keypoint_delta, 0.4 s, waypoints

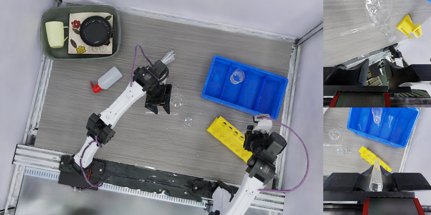R 354 1295 52, 0 76 65, 100 1 -1, 18. L 13 1370 156, 39 86 -33, 91 -42 -3, 48. Camera 1526, 1 99 12, 100 -1 0

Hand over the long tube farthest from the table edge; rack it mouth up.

R503512493519508491482507491 L502514494479514488484514546
